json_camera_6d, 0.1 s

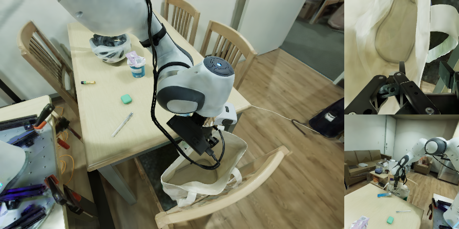R 90 106 628, -4 61 79, -68 -59 43, 52. Camera 590, 0 -63 -78
{"arm": {"position": [0.090, 0.106, 0.628], "rotation": [-0.731, 0.523, -0.439, -0.682, -0.592, 0.429], "gripper": 0.052}}

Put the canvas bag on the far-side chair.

{"arm": {"position": [0.091, 0.113, 0.637], "rotation": [-0.730, 0.524, -0.438, -0.682, -0.593, 0.428], "gripper": 0.053}}
